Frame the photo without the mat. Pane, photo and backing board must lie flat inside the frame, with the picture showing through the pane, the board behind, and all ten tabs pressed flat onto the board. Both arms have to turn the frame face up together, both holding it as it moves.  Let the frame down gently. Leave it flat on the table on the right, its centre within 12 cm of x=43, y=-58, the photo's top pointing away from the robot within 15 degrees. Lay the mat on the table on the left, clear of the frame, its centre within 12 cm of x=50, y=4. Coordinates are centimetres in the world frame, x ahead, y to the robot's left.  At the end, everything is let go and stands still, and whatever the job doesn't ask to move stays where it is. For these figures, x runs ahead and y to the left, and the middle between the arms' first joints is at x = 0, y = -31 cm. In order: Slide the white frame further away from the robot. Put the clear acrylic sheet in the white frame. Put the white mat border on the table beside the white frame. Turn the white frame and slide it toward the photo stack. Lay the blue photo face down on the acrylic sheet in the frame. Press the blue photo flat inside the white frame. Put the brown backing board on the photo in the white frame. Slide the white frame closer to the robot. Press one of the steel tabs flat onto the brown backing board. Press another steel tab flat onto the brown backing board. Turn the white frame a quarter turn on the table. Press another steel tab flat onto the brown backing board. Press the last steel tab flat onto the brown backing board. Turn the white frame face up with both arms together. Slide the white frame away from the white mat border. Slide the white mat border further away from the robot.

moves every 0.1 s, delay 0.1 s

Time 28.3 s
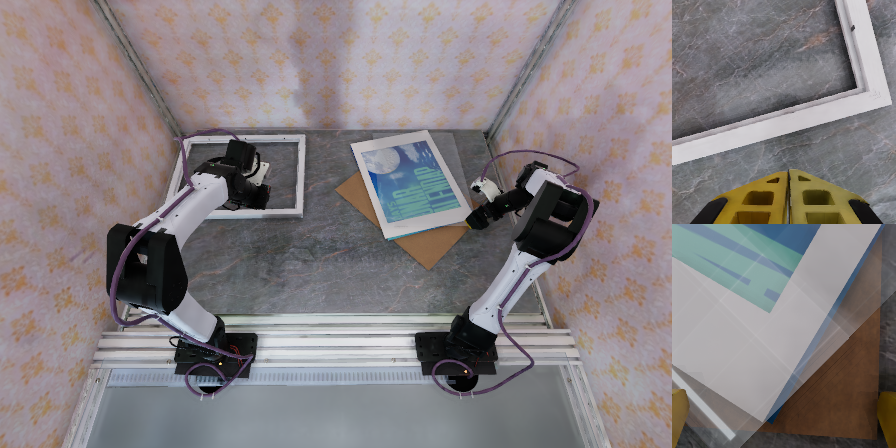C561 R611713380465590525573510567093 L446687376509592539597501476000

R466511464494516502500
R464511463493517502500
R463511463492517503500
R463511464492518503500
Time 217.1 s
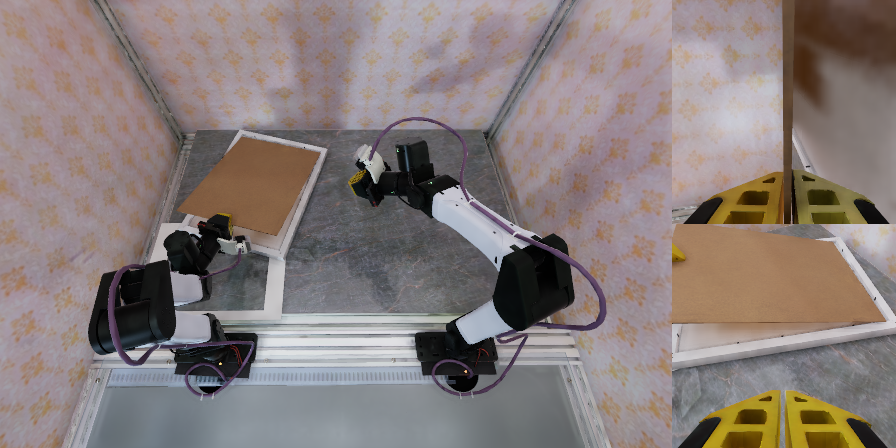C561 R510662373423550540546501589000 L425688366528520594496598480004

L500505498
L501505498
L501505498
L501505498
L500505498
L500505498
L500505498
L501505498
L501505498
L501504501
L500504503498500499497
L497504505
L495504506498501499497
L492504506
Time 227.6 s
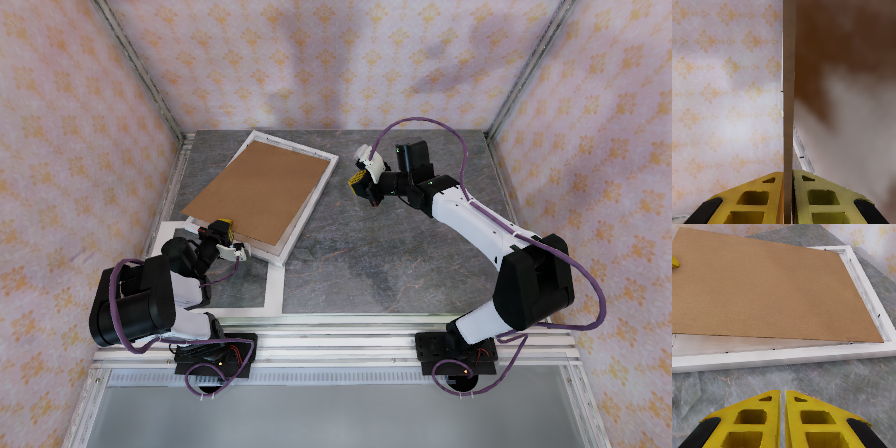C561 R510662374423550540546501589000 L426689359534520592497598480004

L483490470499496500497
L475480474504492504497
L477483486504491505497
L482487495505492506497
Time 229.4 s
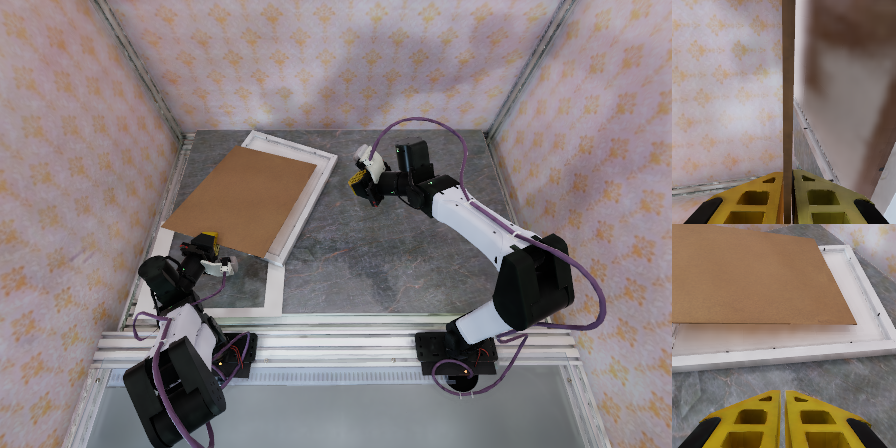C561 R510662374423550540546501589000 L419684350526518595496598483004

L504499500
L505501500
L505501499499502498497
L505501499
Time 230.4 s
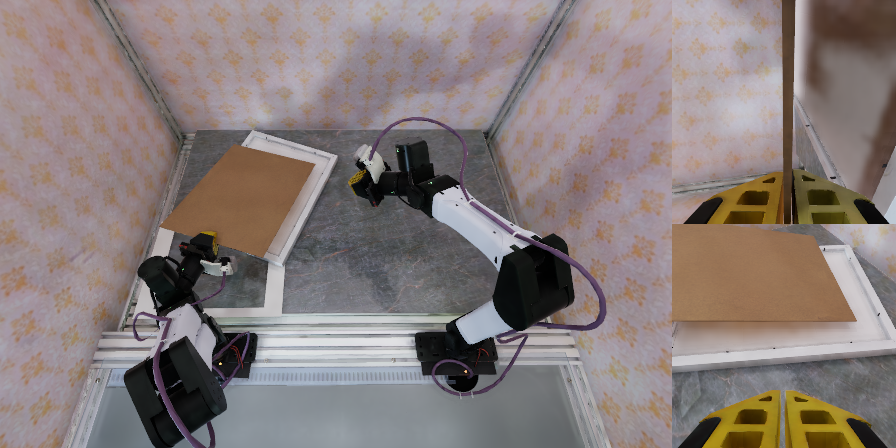C561 R510662374423550540546501589000 L419684350526518595496598483004

hold
hold
hold
L500498501
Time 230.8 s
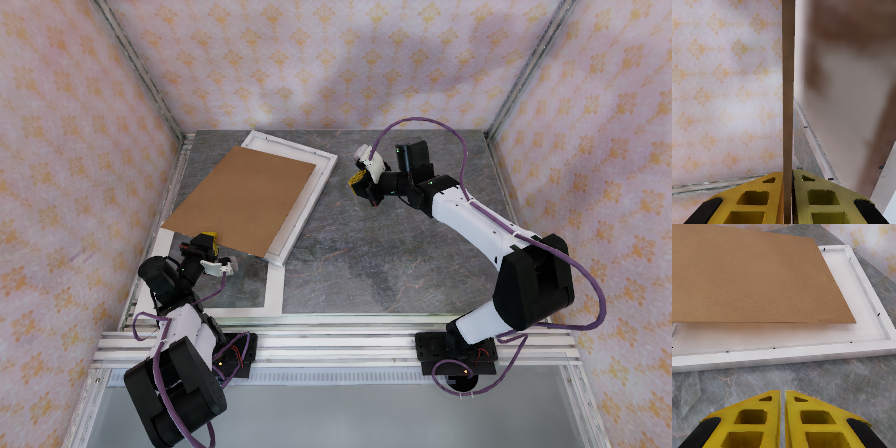C561 R510662374423550540546501589000 L419684349527518595497598482004

L501491510505500502497
L502484519510500505497
L503485525510500505497
L498488527509497504497
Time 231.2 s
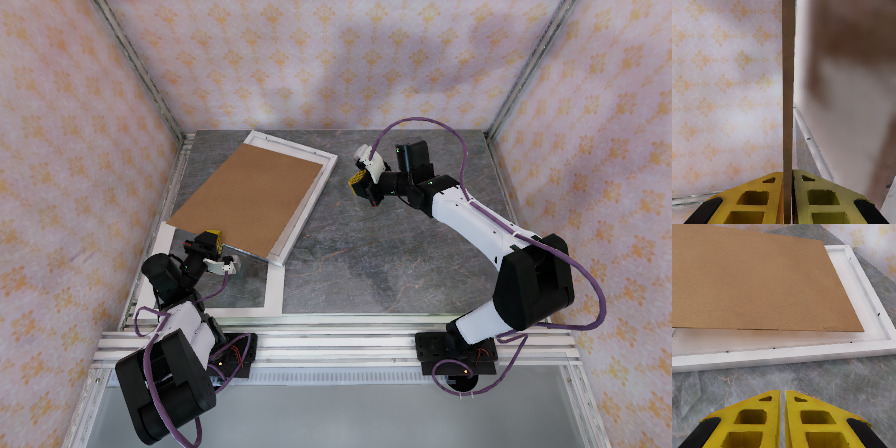C561 R510662374423550540546501589000 L423685352532518593497598482004

L499489530508494504497
L503488534508494505497
L502494526505495505497
L497500517503495504497
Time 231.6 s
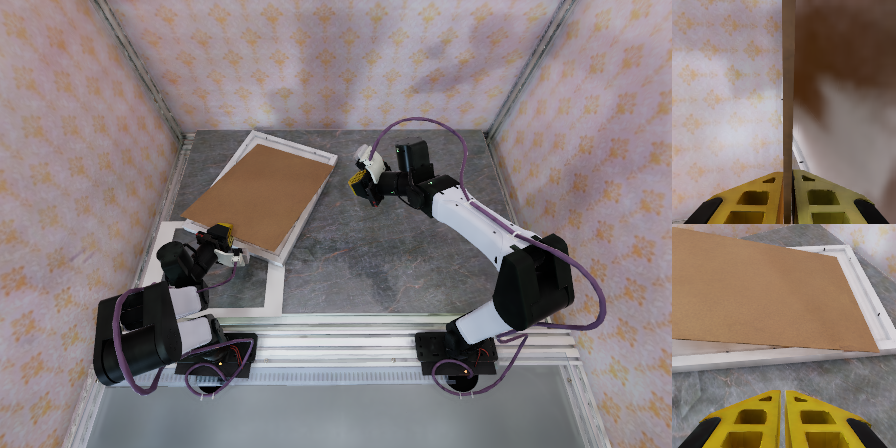C561 R510662374423550540546501589000 L428688359537520591497598480004

L491501509502493504497
L490502507500493504497
L490502507500493504497
L490502507500494504497
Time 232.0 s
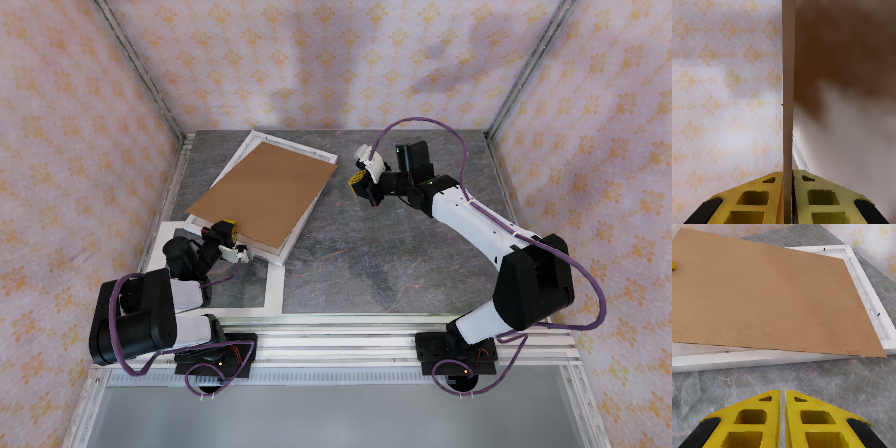C561 R510662374423550540546501589000 L429688361537520591496598480004

L490502506500494504497
L490503505500495503497
L491503504500495503497
L491503504500495503497
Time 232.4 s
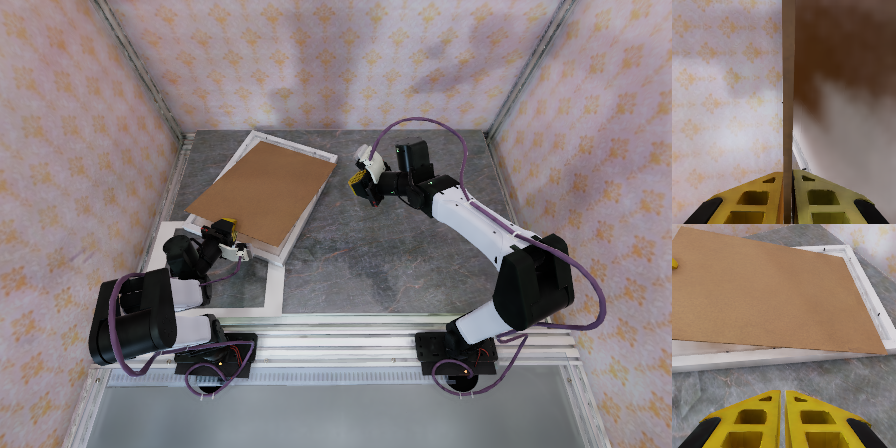C561 R510662374423550540546501589000 L429688362536520591496598480004

L491503503500495503497
L492503503500495503497
L493503502500496503497
L493503502500496503497
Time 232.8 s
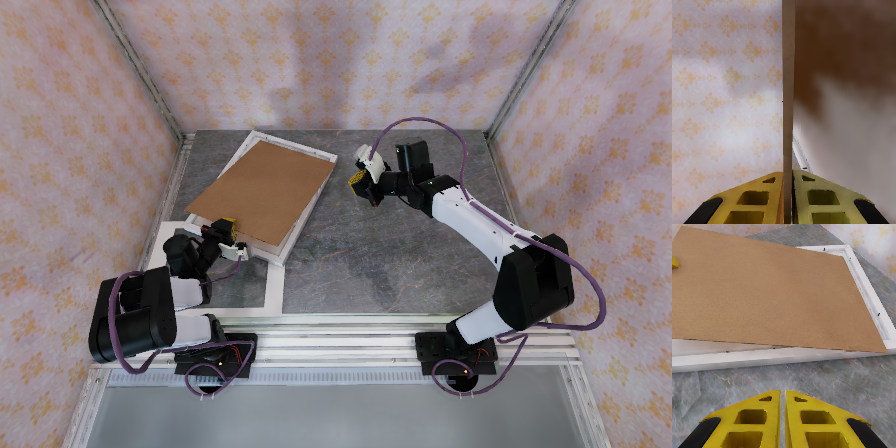C561 R510662374423550540546501589000 L429688362535520591495598480004

L495503501499497502497
L496503500499498502497
L497503499
L499504499
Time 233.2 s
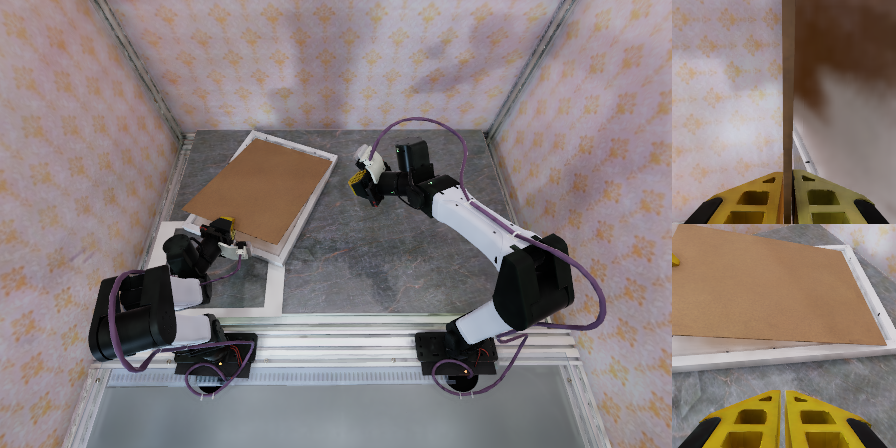C561 R510662374423550540546501589000 L428688363533520592494598481004

L500504499
L500503499
L499504499
L499504499
L499504499
L499504499
L499504499
L498503500
L497503501
L495503502
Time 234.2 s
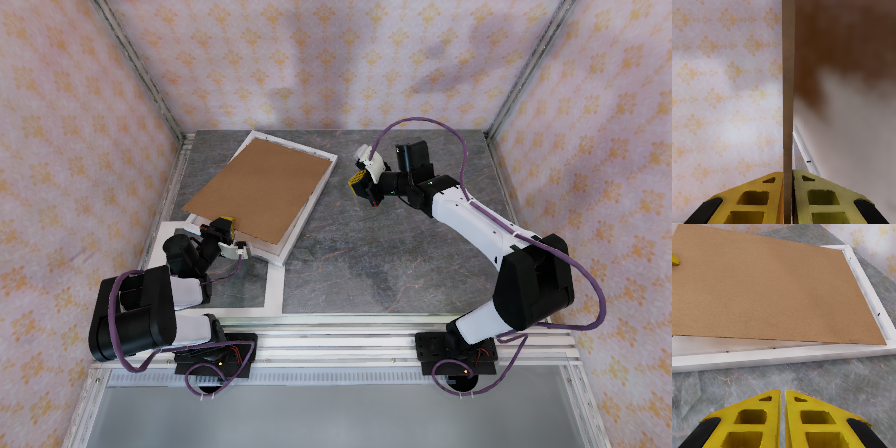C561 R510662374423550540546501589000 L428688363533520592493598481004

L494504503
L493505503
L493506503
L495505503498501498497
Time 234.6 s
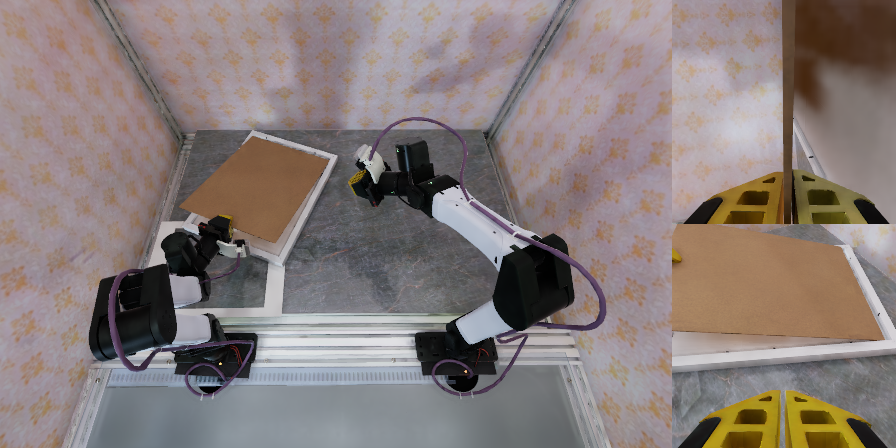C561 R510662374423550540546501589000 L426688364532521593491598481004

L496502504499501497497
L497502503
L497503503499501498497
L498503501
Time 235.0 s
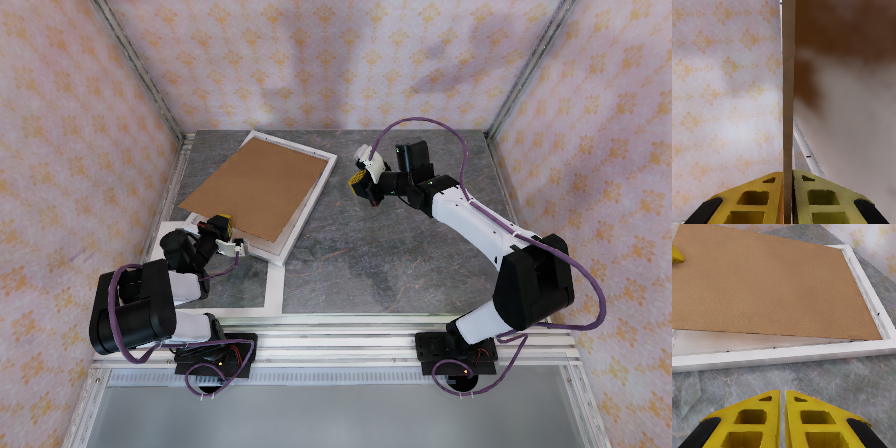C561 R510662374423550540546501589000 L425688365532521592491598481004

L498503501
L498503500
L498503500
L499502500
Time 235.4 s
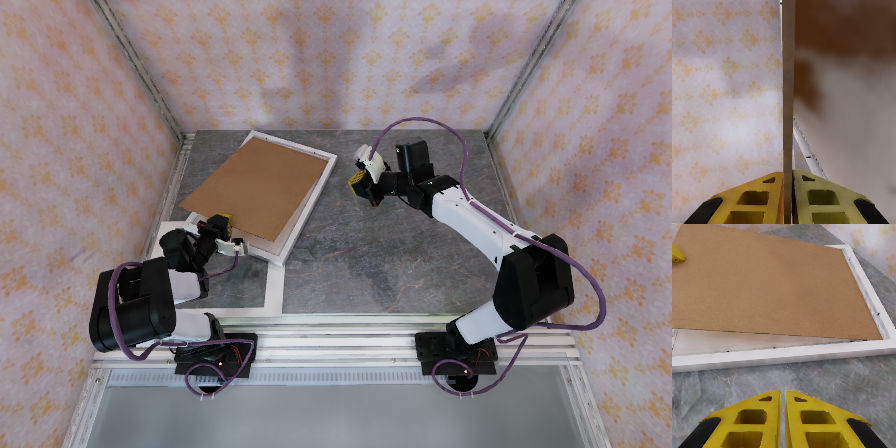C561 R510662374423550540546501589000 L425688366533521592491598481004

L499502499
L500502499
hold
hold
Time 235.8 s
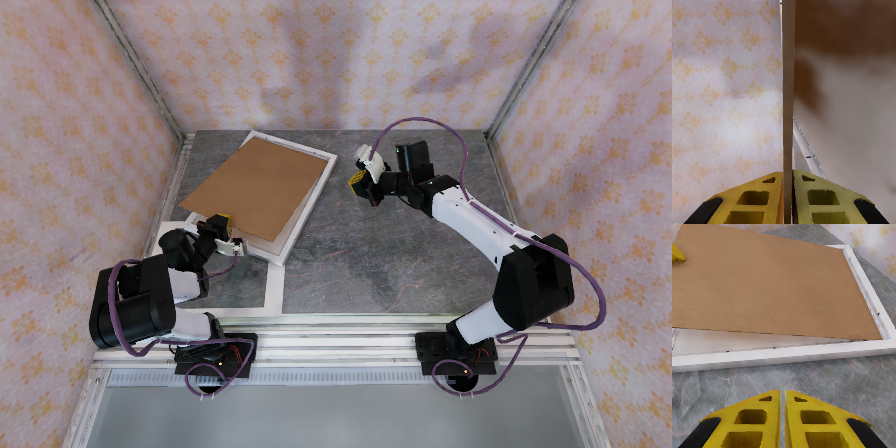C561 R510662374423550540546501589000 L424688366533521592491598481004

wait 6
L501500500500499499497
L501499501501498499497
L502498502503498500497
L503497502504498500497
L504497503505498500497
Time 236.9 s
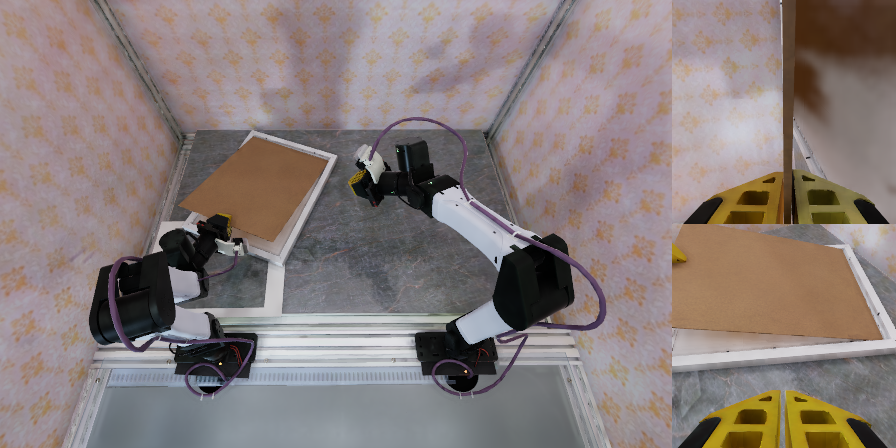C561 R510662374423550540546501589000 L425689366533521592492598481004

L504497504506498500497
L503498504507498500497
L503499503507498500497
L503501502505499499497
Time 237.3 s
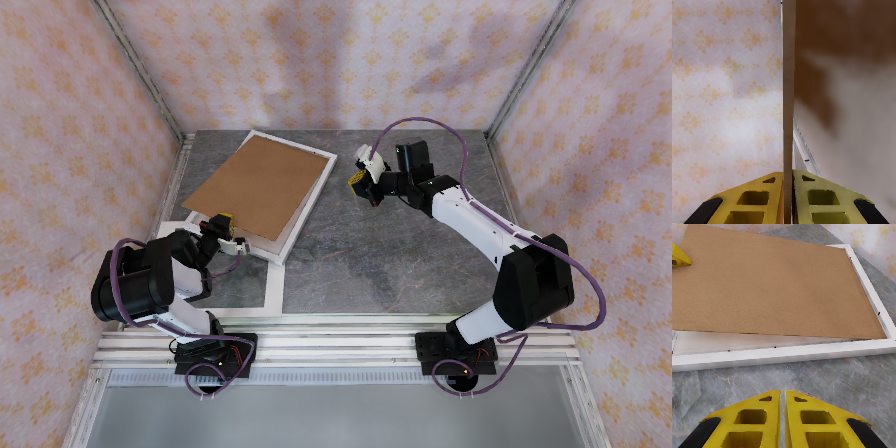C561 R510662374423550540546501589000 L425691368533518593493598483004

L504505502503499499497
L504507500
L504509498499500500497
L504508497
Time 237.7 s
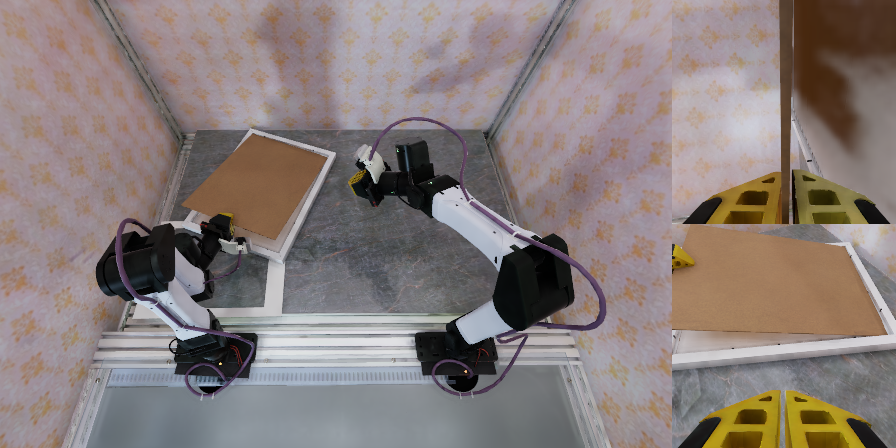C561 R510662374423550540546501589000 L425691369532514594494599487004

L505508497497500500497
L505508497497500500497
L504508497497500500497
L504508497497500500497
L505508497497500500497
L505508497497500500497
L504508497497500500497
L504508497497500500497
L505508497497500500497
L505508497497500500497
L504508497497500500497
L504508497497500500497
L504510498494499500497
L504512499492498500497
L505509500492498500497
L505506501493498500497
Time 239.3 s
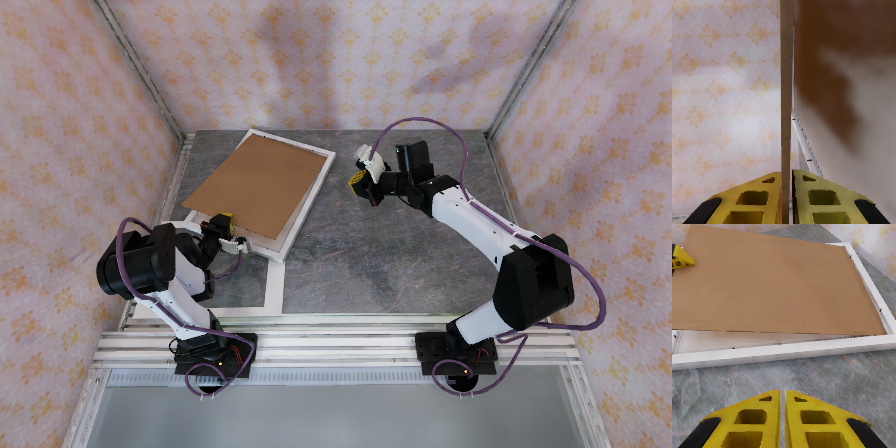C561 R510662374423550540546501589000 L425691369531515594494599486004

L506505501495499500497
L507504501496500500497
L507504501497500500497
L507505501497501500497
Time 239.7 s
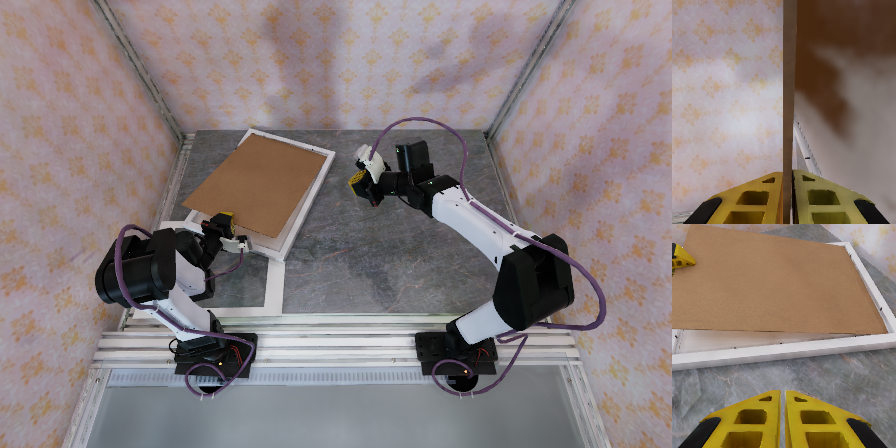C561 R510662374423550540546501589000 L425691369529517594494599485004

L507505501497501500497
L507504500497502500497
L507504500497502500497
L507505500497502500497
L507505500497502499497
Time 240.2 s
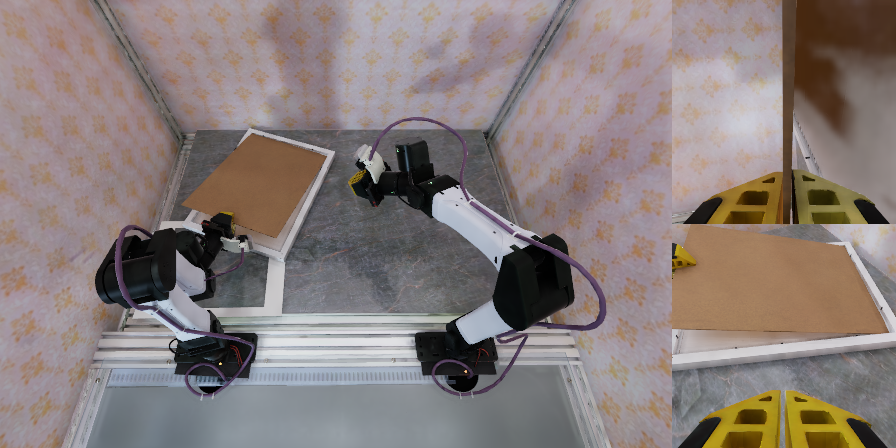C561 R510662374423550540546501589000 L425691369528517594494599484004

L507504500497502499497
L506504499497502499497
L506504499497502499497
L506505498497502499497
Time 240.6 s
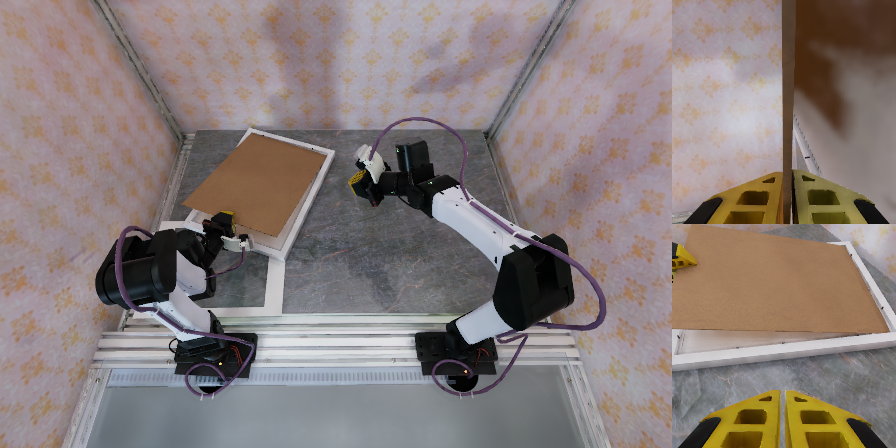C561 R510662374423550540546501589000 L425691370528517595493598484004

L505505498498502499497
L505504498498502499497
L505503498
L504503498
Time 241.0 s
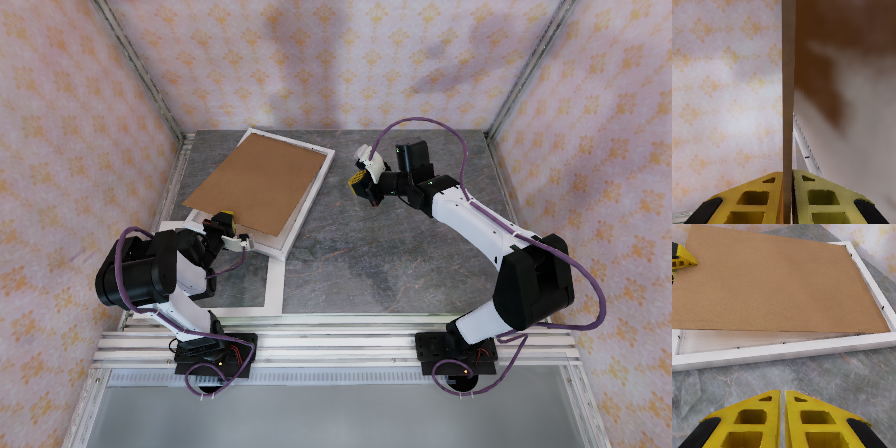C561 R510662374423550540546501589000 L426691370527518595493598484004

L503503498
L503503498
L503503498
L503503498
L503503498
L503503498
L502503498
L502503498
L502503498
L502503498
L503503497
L503503496499502499497
L503502494
L504502493499503500497
L504501492499503500497
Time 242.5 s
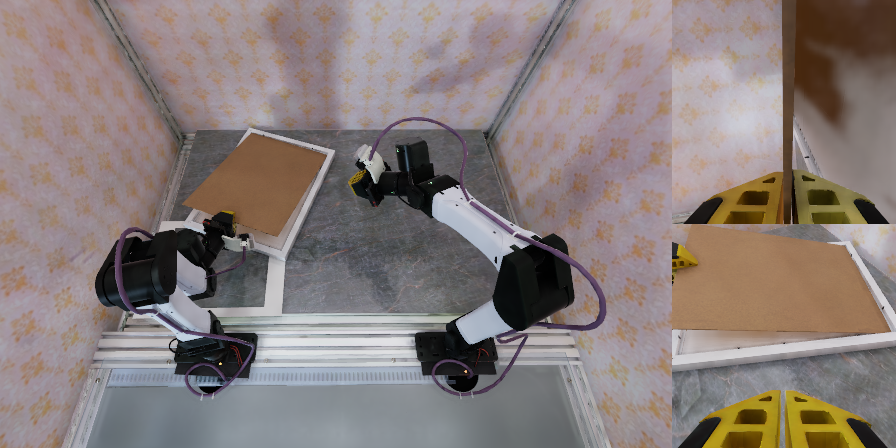C561 R510662374423550540546501589000 L426691370527518595493598483004

L504501491499503500497
L504501492
L503501493
L502502494500502499497
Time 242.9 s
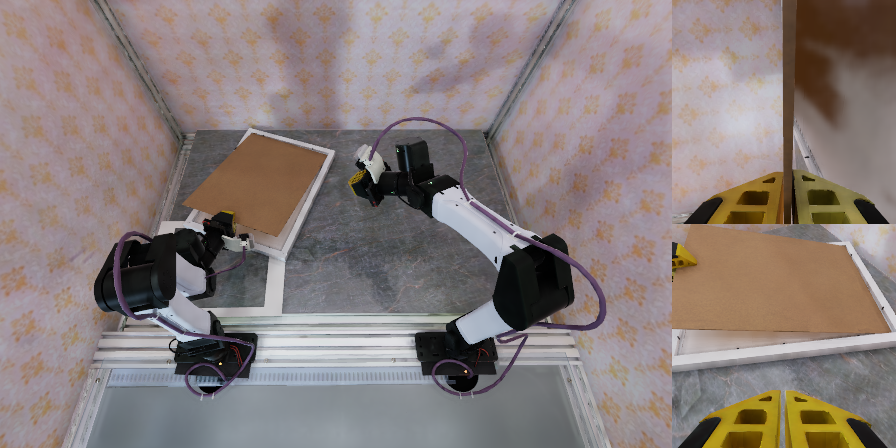C561 R510662374423550540546501589000 L426691370527518594493598483004

L502501496
L502502498500501499497
L502502499
L502502500500500499497
L502503501
L502503501
L502503501
L501503501
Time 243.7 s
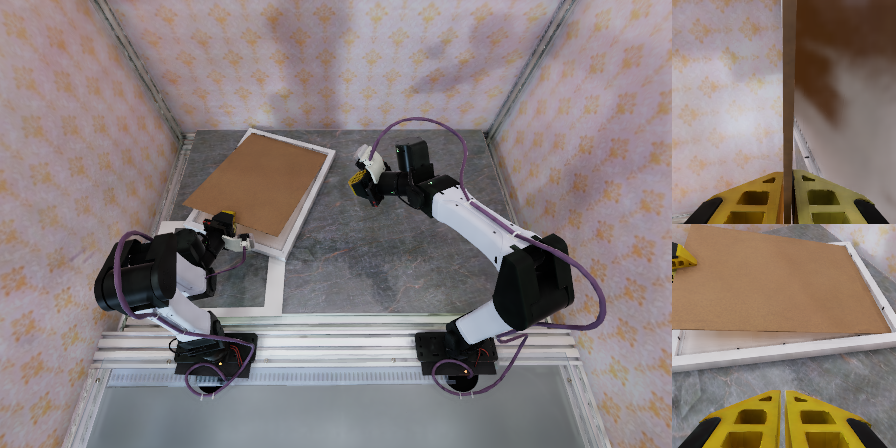C561 R510662374423550540546501589000 L426691370527518594493598483004

L501502501
L501502501
L501502500
L501502500
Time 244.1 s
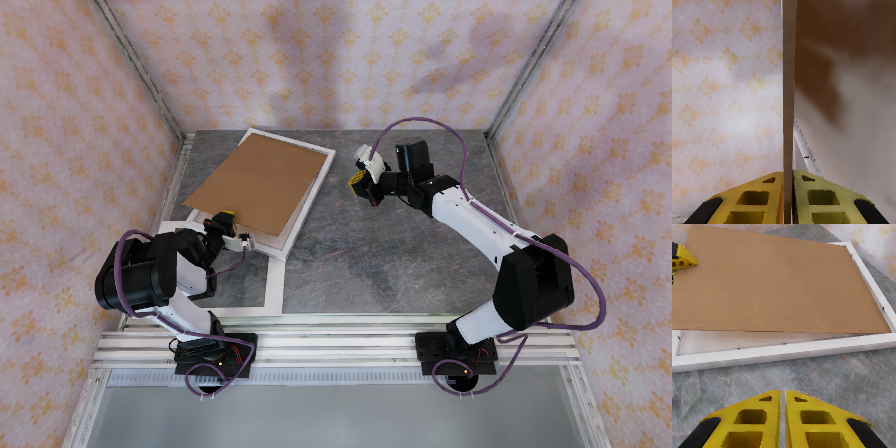C561 R510662374423550540546501589000 L426691370527518594493598483004

hold
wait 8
L500500499501500500497
L500498498502501502497
L500496498503501502497
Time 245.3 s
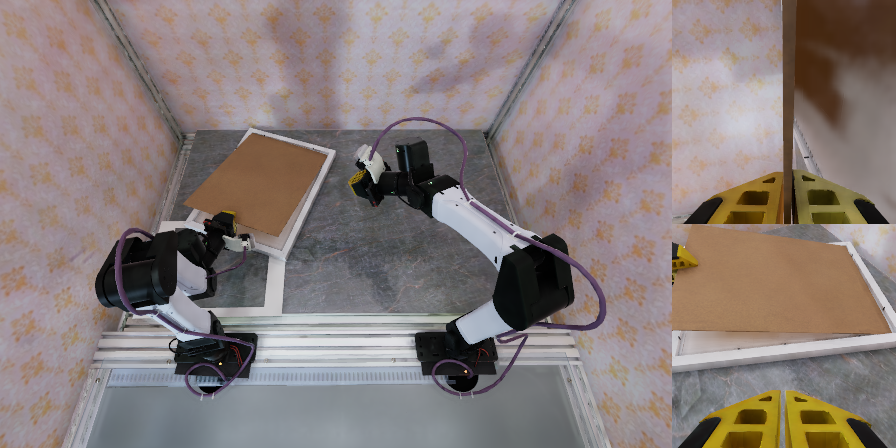C561 R510662374423550540546501589000 L426691370528518594493598483004

L499495497504501503497
L499494496504501504497
L498493495504501505497
L498494495504501504497
L498493494504501504497
L499493493505502504497
L499493491504502504497
L500493490504502504497
L501494489504503504497
L501493490505503504497
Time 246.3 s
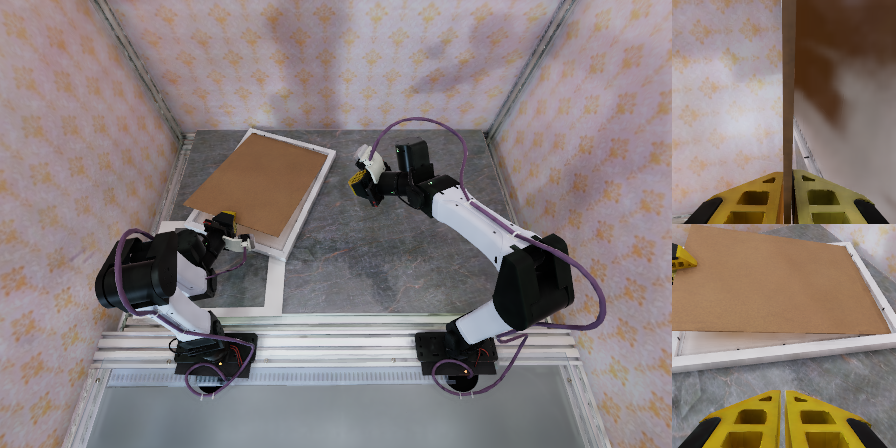C561 R510662374423550540546501589000 L426691370528518594493598483004

L501493492504503504497
L501494492504503504497
L501493493504503504497
L501493493504503504497
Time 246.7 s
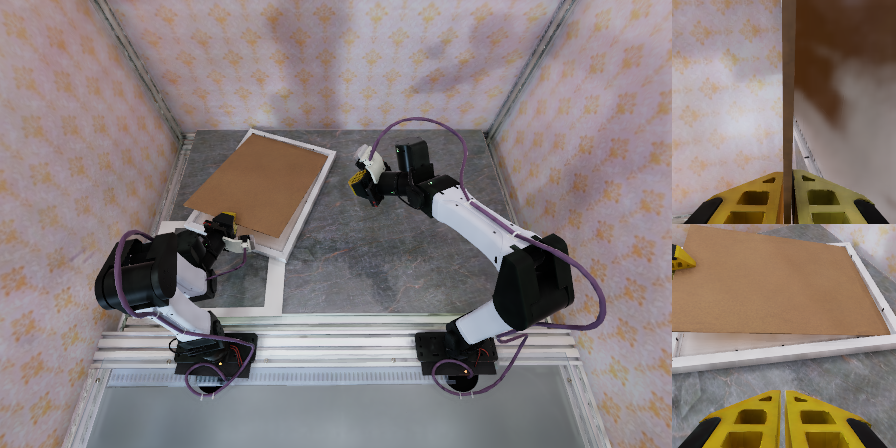C561 R510662374423550540546501589000 L426691369528518594493598483004

L501493495504502504497
L501494497504502504497
L500495500504501504497
L500495501504501504497
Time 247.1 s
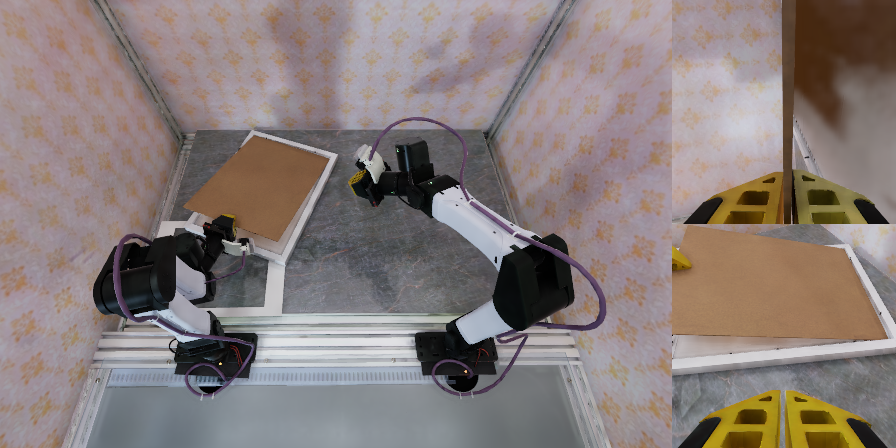C561 R510662374423550540546501589000 L427691367529518594493598483004

L500495501504501503497
L500495501504500503497
L500495501504500503497
L499495502503500503497
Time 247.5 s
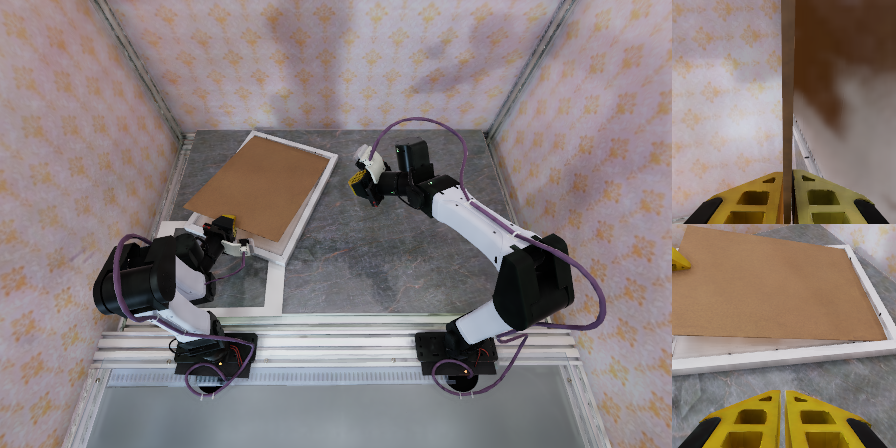C561 R510662374423550540546501589000 L427691367530518594492598484004

L498494502503500503497
L498495502503500503497
L499495502503500503497
L500501501496500502497
L500508499489499500497
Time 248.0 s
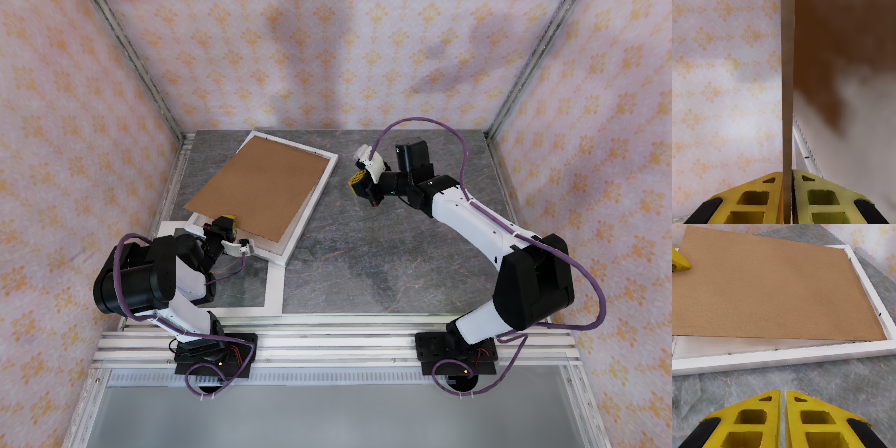C561 R510662374423550540546501589000 L427691367530518594492598484004

L500504501487499500497
L499502503487498500497
L499501505486498499497
L500501505486498499497
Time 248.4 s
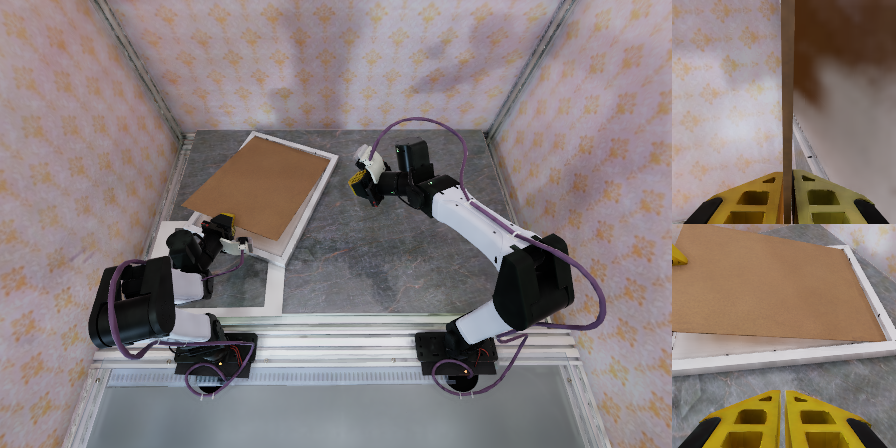C561 R510662374423550540546501589000 L427688366530522593491598480004

L500498506487497499497
L500495506488497498497
L500495506491497498497
L499496505494497498497
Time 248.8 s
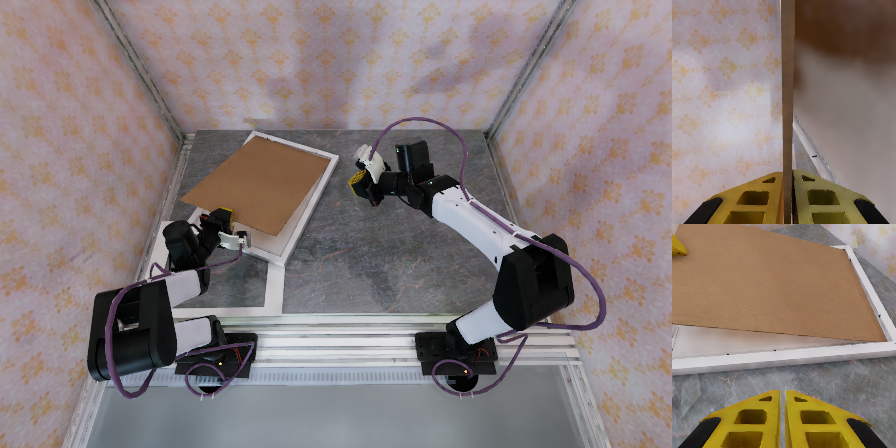C561 R510662374423550540546501589000 L427684368530526592489597476004

L501499502495498498497
L502500501495498498497
L504499500496499498497
L505499499496500498497
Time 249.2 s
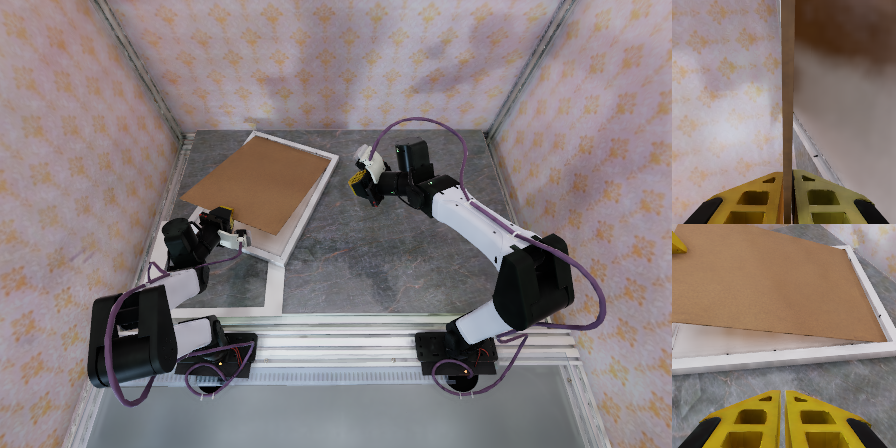C561 R510662374423550540546501589000 L427683368530527592489596476004

L504500497497500497497
L502502495497499496497
L501503493497499495497
L501504491497499495497
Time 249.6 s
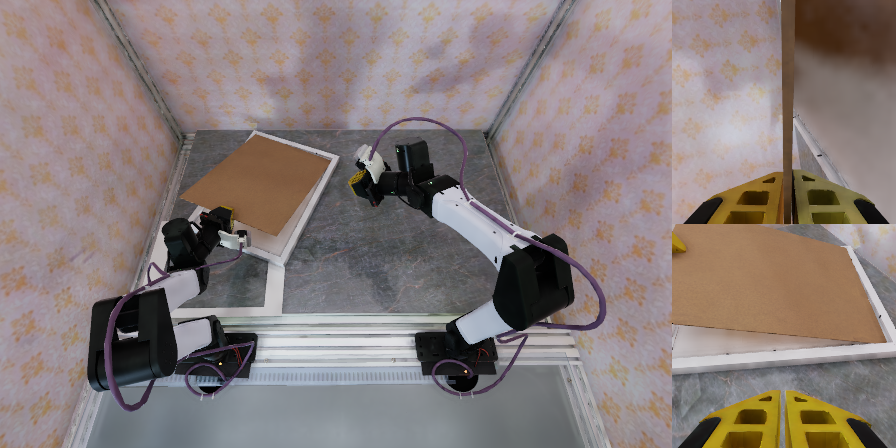C561 R510662374423550540546501589000 L428683368531526592486596477004

L499506491496499494497
L498507491495498493497
L498507493495498493497
L499507494494497493497
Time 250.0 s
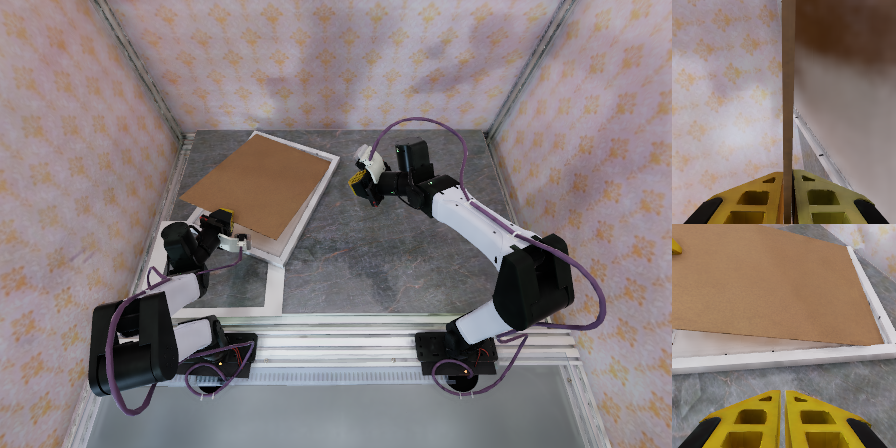C561 R510662374423550540546501589000 L428683366531525592485597479004

L499507496494497493497
L499507496494497493497
L499507496494497493497
L499507497494497493497
L499507497494497493497
L499506497494497493497
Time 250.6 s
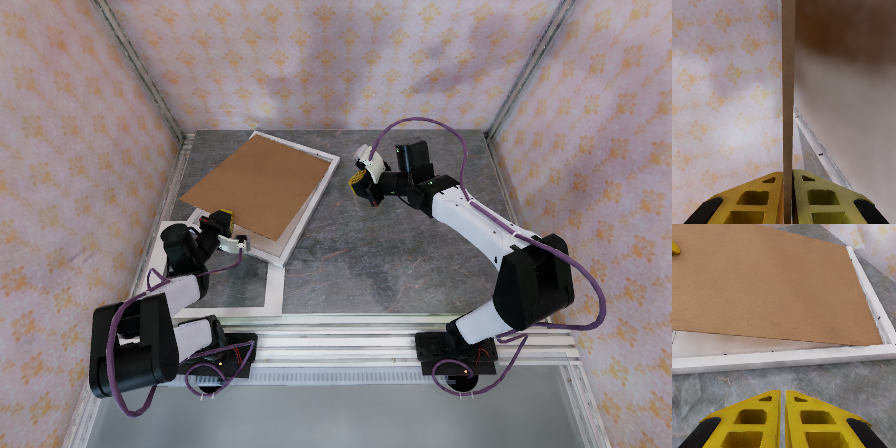C561 R510662374423550540546501589000 L428683365531525592485597479004

L499506497494497493497
L499505498495498495497
L498504499497498497497
L499503500
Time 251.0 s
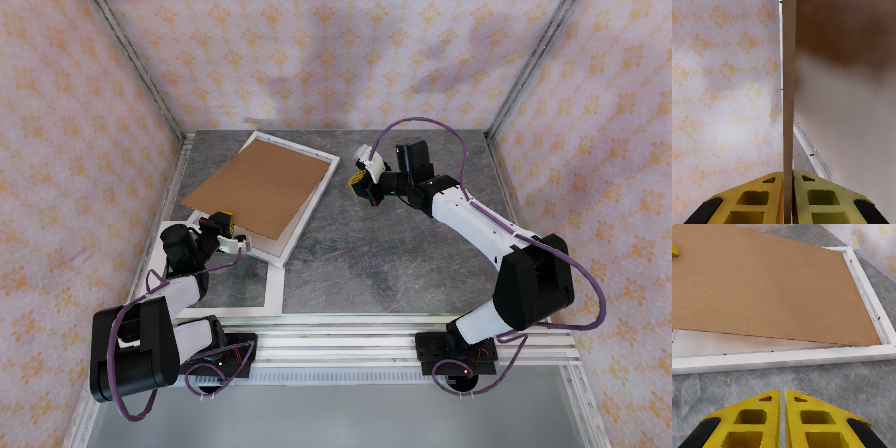C561 R510662374423550540546501589000 L428684364531526591490596476004

L499502500
L499502500
L498502500
L498502500
L498502500
L499502500
L499502500
L499502500
L499502500
L499502500
L498501501500500500497
L496501502
L495499504501501500497
L493498505502501500497
L494498505504501500497
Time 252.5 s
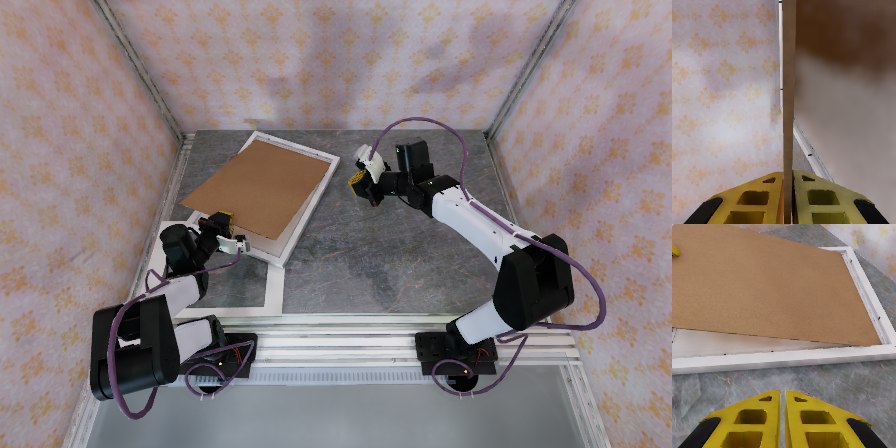C561 R510662374423550540546501589000 L427684365532526591491597476004

L495498505506500500497
L496499504506500500497
L496499502507499500497
L497499504508499500497
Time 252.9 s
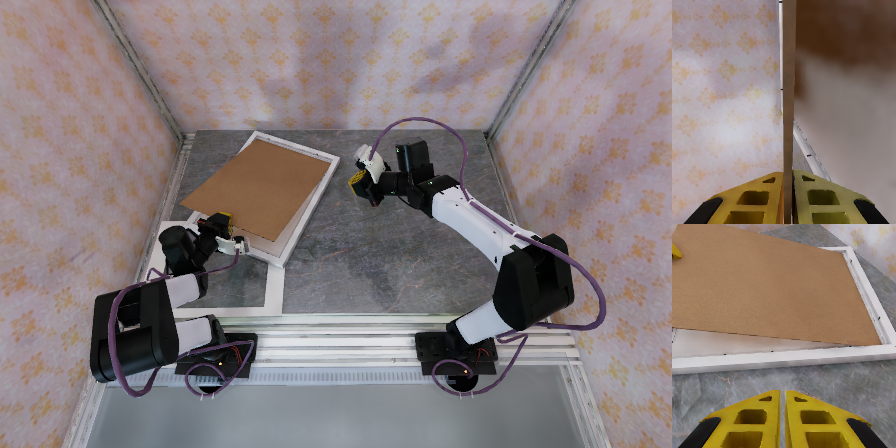C561 R510662374423550540546501589000 L426686365533524591491597477004

L497498506508499500497
L498498507508499500497
L499497507508499500497
L500501507507499500497
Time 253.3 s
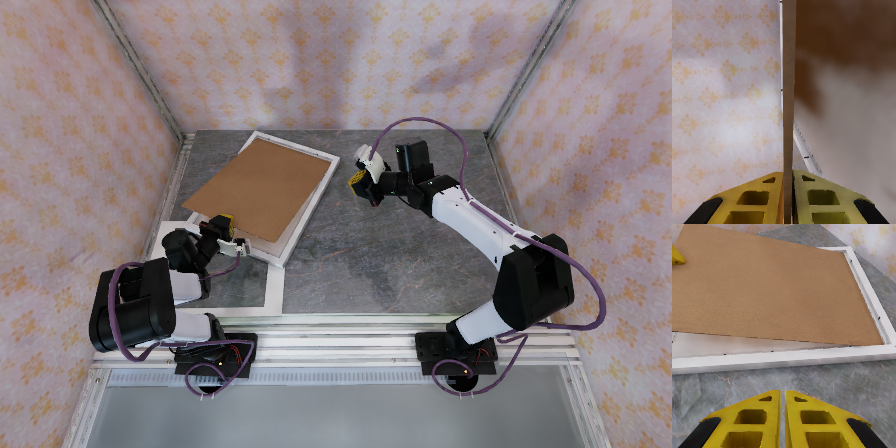C561 R510662374423550540546501589000 L426689365533521592492598480004

L499504507505499499497
L499504505503499499497
L500504502501499499497
hold
